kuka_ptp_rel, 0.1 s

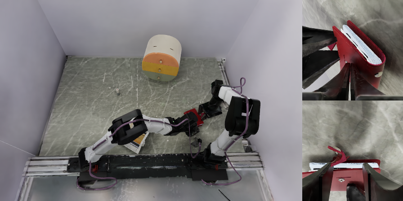R joints -10 99 57 -51 0 61, 260 -321 23, -3 0 -100, -94 -33 2, 41. L joints -72 135 91 8 -1 90, 230 -269 30, 27 -75 -60, -19 57 -80, 0. Camera -175 35 938, 51 -5 -86, -3 -100 4

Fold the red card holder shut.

R: PTP_REL {A1 -0.64, A2 0.15, A3 0.99, A4 -0.89, A5 0.03, A6 -0.84}
R: GRIP(41.8)
L: GRIP(0.4)
